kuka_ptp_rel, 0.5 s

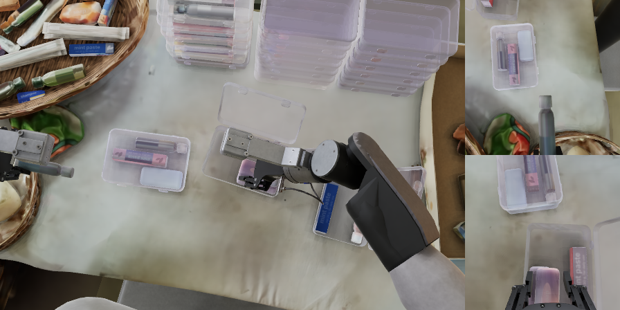R joints 37 35 -64 -89 7 32 51, 367 -10 61, 0 53 -85, 100 -1 -1, 41. L joints -14 106 48 -116 -26 7 -50, 248 363 165, 2 -26 -97, -100 -9 0, 22. Camera 166 -34 1118, 20 6 -98, 27 -96 0

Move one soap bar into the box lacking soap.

R: PTP_REL {A1 -0.72, A2 -1.30, A3 -0.69, A4 2.87, A5 -0.49, A6 -2.09, A7 -1.09}
R: GRIP(39.6)
L: GRIP(11.2)
